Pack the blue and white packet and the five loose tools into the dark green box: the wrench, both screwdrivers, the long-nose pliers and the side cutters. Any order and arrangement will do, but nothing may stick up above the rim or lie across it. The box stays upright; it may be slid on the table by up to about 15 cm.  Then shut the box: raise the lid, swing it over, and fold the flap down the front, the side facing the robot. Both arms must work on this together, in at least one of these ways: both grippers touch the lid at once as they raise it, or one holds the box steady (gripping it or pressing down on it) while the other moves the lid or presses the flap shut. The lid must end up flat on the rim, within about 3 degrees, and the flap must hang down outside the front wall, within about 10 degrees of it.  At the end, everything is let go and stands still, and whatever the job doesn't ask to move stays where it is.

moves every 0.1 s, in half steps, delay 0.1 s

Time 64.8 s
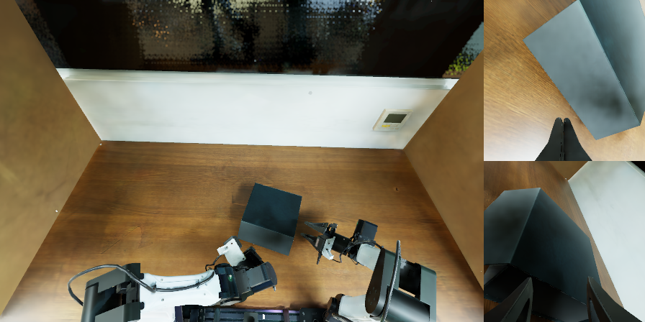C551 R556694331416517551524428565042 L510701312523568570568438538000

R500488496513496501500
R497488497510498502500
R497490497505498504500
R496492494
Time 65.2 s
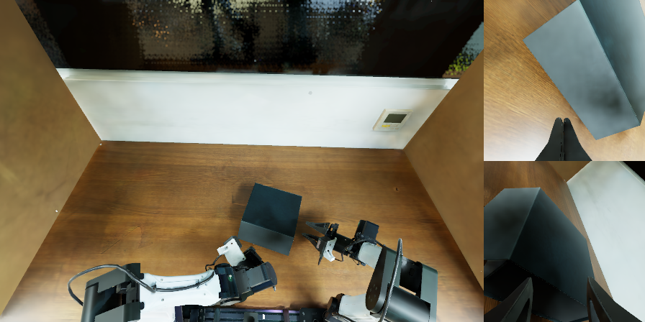C551 R557694331415516551523425562042 L510701312523568570568438538000

R494492493499498506500
R496494494
R498496495
R497498497
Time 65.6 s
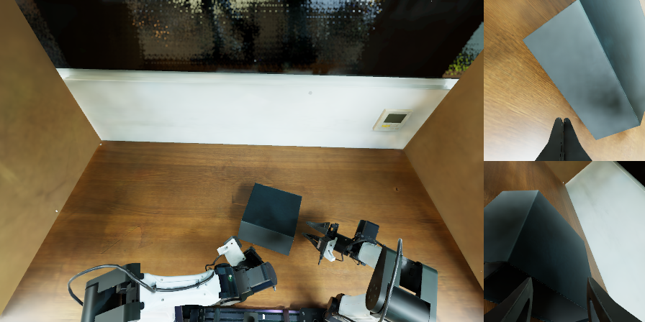C551 R557693330415514550524425561042 L510701312523568570568438538000

hold
hold
hold
hold
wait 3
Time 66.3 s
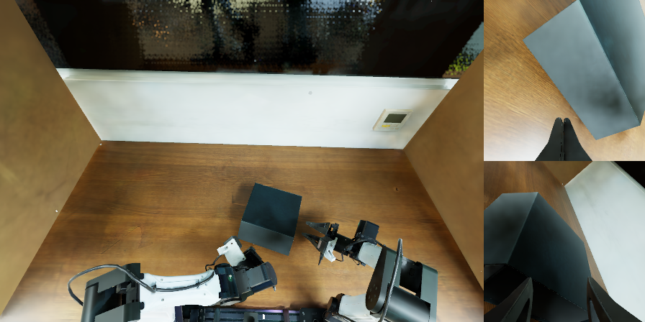C551 R557693330415513550524425561042 L510701312523568570568438538000

hold
hold
hold
hold
R500496500501500498518 L506508511
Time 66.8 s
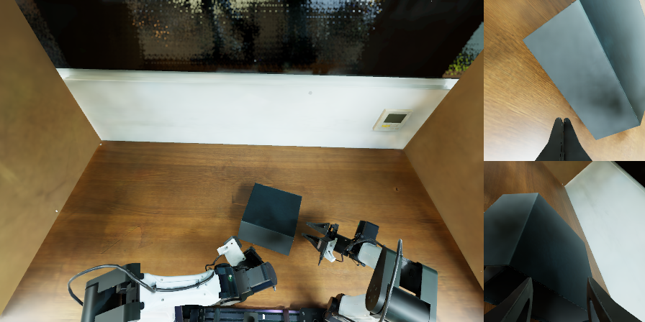C551 R557693330415513550525425562042 L510701312523568570568438538000

R500492500501500498518 L509516524
R500484500501500498508 L513532541
R501480503 L507550553496500509500
R504474506 L508560558495500511500
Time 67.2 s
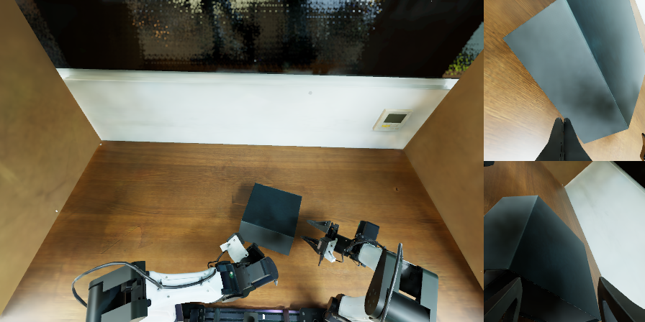C551 R556691329415514550525426562059 L514702317526565571564433537000

R505472509 L508562556495502511500
R507472514506500496500 L508566552495504511500
R509474515509500495500 L509568550495504511500
R507482514506500496500 L510558548495504511500
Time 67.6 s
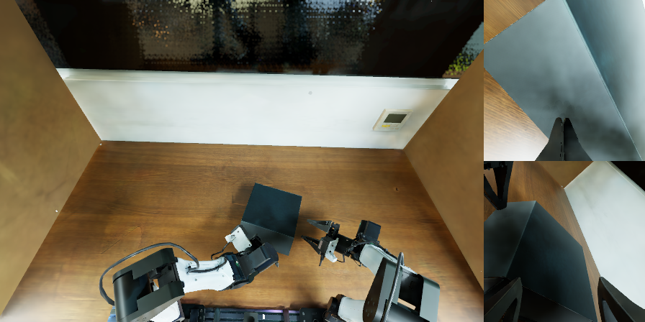C551 R556688328414514550525427563059 L517709326525565572564434538000

R508486512506500496500 L510548548493504510500
R508488512506500496500 L518524549496502505500
R508488512506500496500 L524510550
R507488514506500496500 L522502536
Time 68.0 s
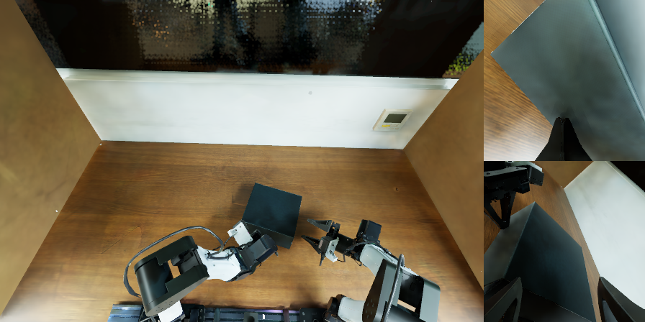C551 R556688328414514550525427563059 L517717332523568570568438539000

R507488514506500496500 L516502524
R505492509 L512500518
R502496505 L512500518
L512500518
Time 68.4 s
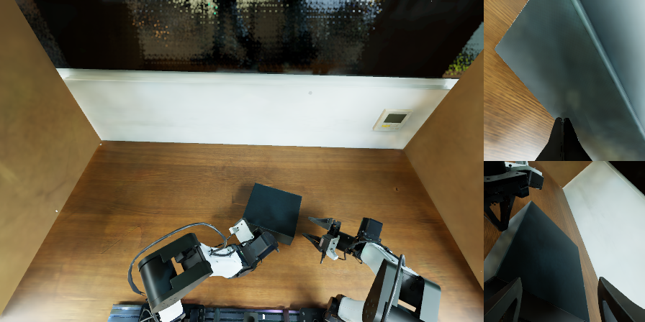C551 R557687330415514550524425562059 L518717334523568569569438538000

L512500518
L506492502
L496486483
L490474467
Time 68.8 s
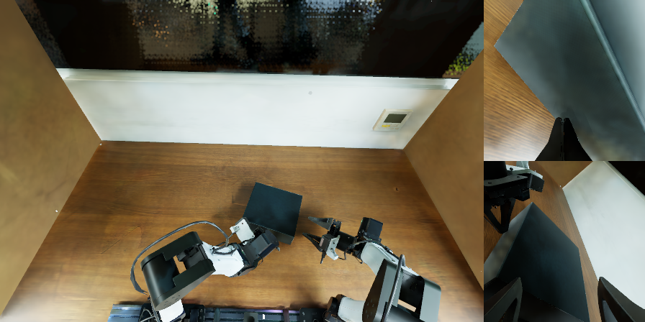C551 R557686330415514550524425562059 L519718335523569569569438538000

L486464461
L485462459
L479474463
L476488470
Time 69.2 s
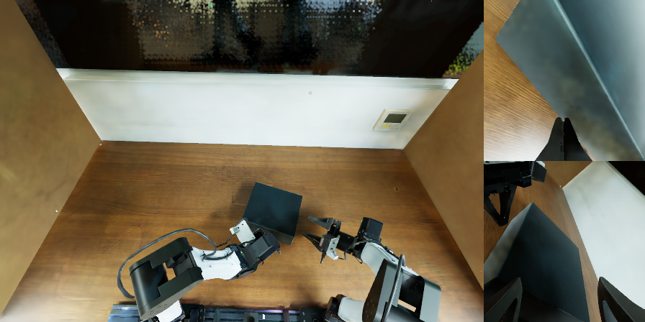C551 R557686330415514550524425562059 L519712331525568569568437538000

L474494474501496503540
L474494474501496503540
L474492474501496503528
L475490472503496503506
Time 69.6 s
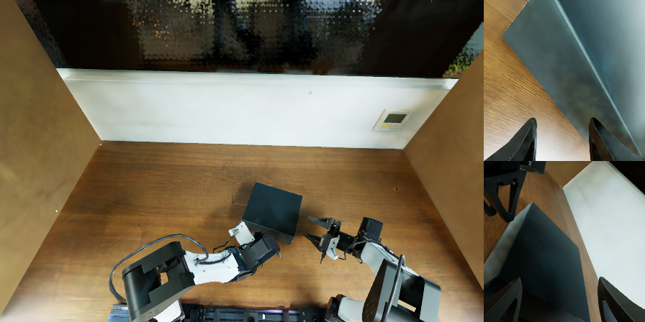C551 R557686330415514550524425562059 L519710329525568568568437538041

L474490474
L476492474
L476498481
L477502483
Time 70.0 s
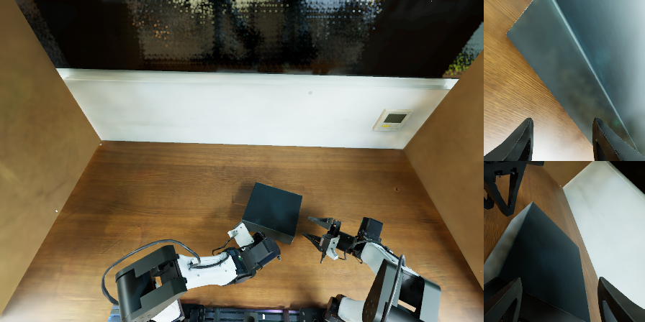C551 R557686330415514550524425562059 L518708327525568569568437538045

L478504486
L479504484
L479504484
L479504484
L482502490
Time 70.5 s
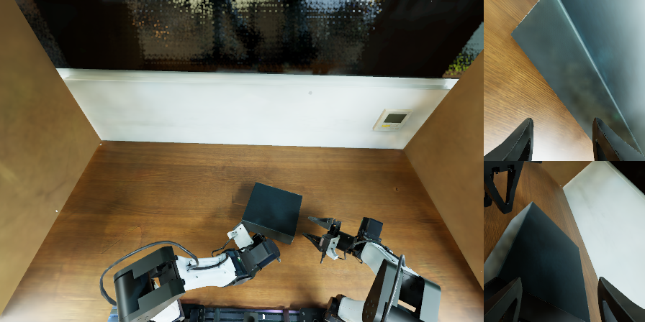C551 R557686330415514550524425562059 L517708326525568569568437538045

L489500495
L494500498
hold
hold
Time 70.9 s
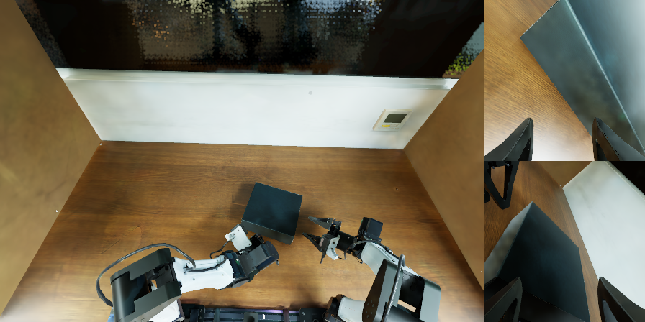C551 R557686330415514550524425562059 L515708325523568570568437538045

hold
hold
hold
hold
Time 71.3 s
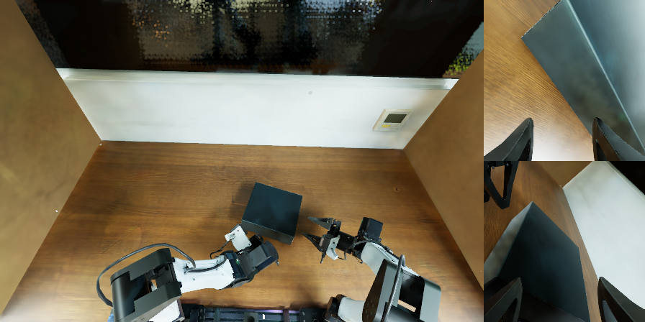C551 R557686330415514550524425562059 L515708325523568570568437538045

hold
hold
hold
hold
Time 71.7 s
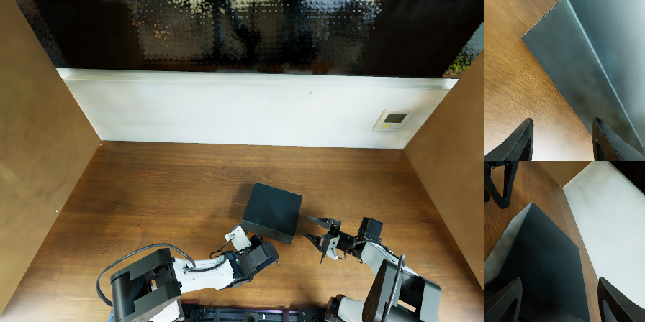C551 R557686330415514550524425562059 L515708325523568570568437538045

hold
hold
hold
hold
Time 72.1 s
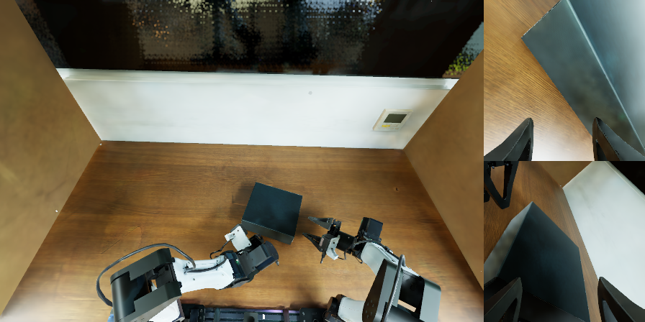C551 R557686330415514550524425562059 L515708325523568570568437538045

done
